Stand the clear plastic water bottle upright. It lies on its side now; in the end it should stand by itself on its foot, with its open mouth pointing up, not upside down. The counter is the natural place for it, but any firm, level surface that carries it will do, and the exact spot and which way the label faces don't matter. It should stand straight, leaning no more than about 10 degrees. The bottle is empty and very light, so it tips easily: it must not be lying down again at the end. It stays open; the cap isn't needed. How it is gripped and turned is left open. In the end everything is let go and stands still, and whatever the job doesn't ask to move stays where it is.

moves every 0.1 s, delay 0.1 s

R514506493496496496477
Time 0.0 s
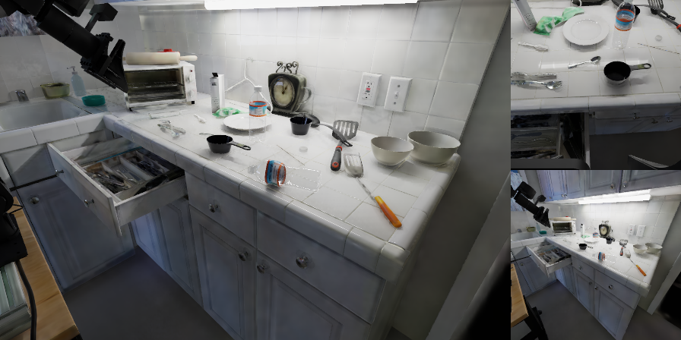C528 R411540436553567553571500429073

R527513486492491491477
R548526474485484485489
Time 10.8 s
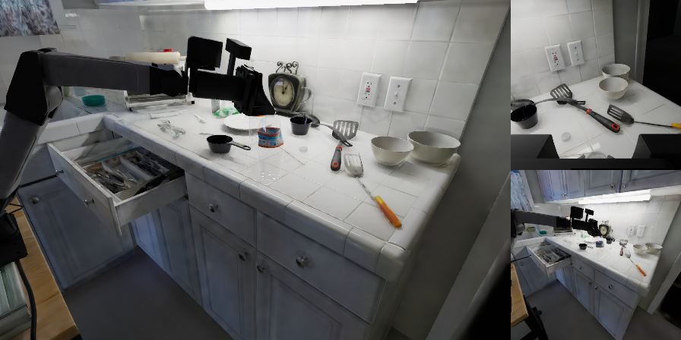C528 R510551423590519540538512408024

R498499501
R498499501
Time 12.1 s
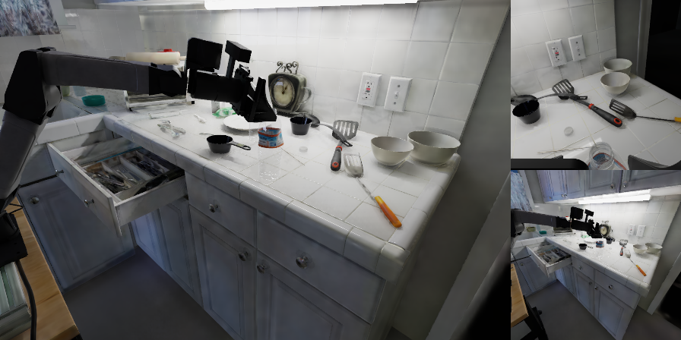C528 R507553423589522541539513409073

R467470481501500496500
R462464477501500495500
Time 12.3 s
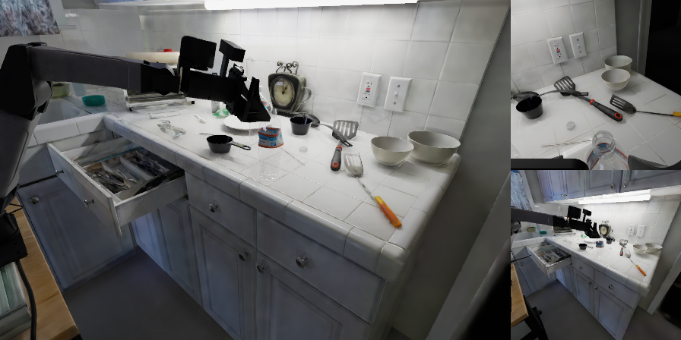C528 R501551422588523541539513409073

R462463476501500495500
R468469475500501496500
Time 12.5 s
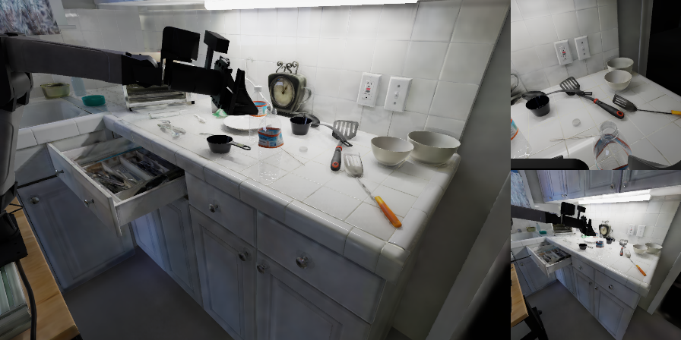C528 R493544420588521543541513410073

R473478475500502498500
R481488480
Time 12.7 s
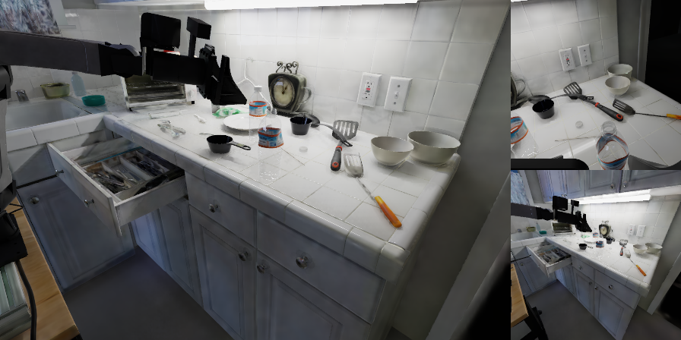C528 R488538417589518542541513410073

R486495483
R495499487
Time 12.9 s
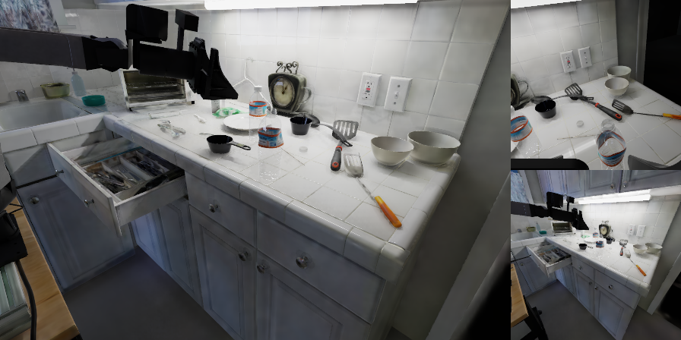C528 R484537415589518542540513409073

R500502489
R503502491
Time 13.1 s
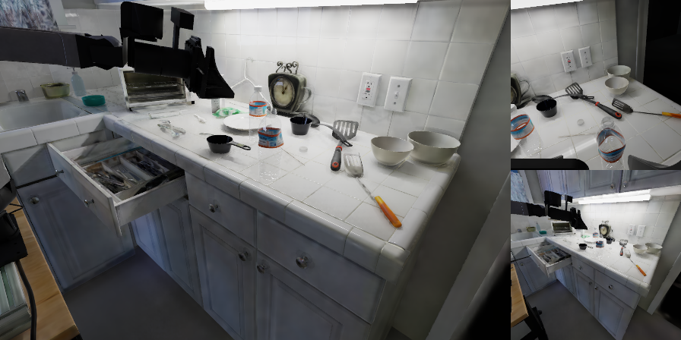C528 R484536415589518542540513410073

R503502491
R503502491
R503502491
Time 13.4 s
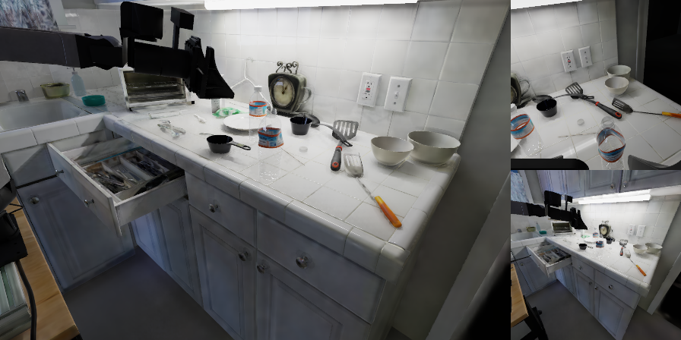C528 R484537414589519542540513409073

R503502492
R502502496
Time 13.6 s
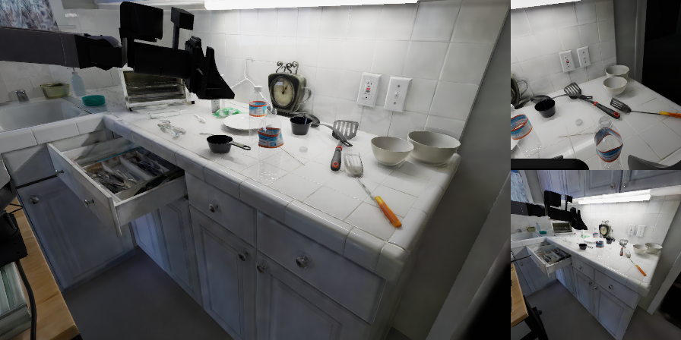C528 R484537413589519541539514409073

R501501498
hold
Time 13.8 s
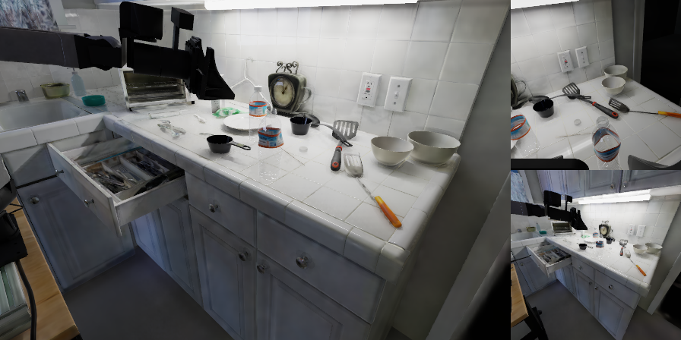C528 R484537413589519541539514409073

hold
hold
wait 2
